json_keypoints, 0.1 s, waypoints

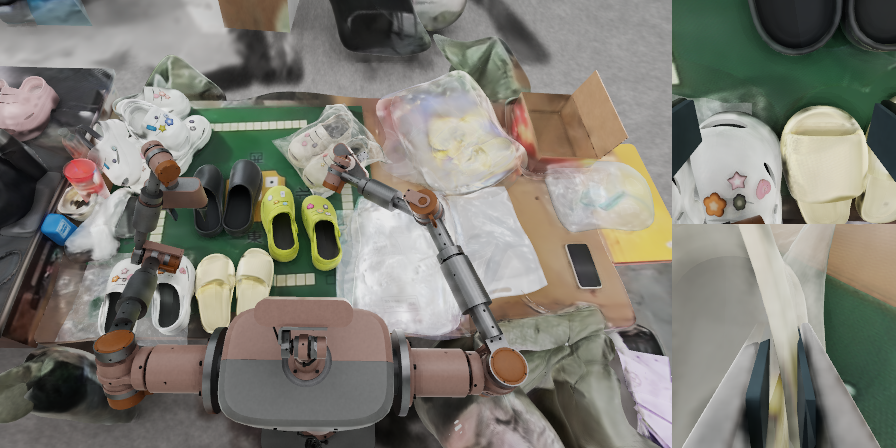R 756 -127 759, 58 -21 -79, -71 -61 -36, 9. L 462 385 872, -2 0 -100, 3 -100 0, 78. Camera -141 -40 1900, 49 -1 -87, 1 -100 2
{"right": {"points": [686.6, -102.2, 853.8, 766.6, -118.4, 764.7, 746.1, -136.1, 754.2]}, "left": {"points": [464.8, 385.3, 992.4, 463.3, 336.5, 872.4, 460.9, 434.4, 872.5]}}

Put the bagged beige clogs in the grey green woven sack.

{"right": {"points": [685.2, -105.5, 893.4, 762.7, -124.1, 803.2, 748.6, -136.3, 795.8]}, "left": {"points": [464.8, 385.4, 992.4, 463.3, 336.5, 872.4, 461.0, 434.5, 872.5]}}
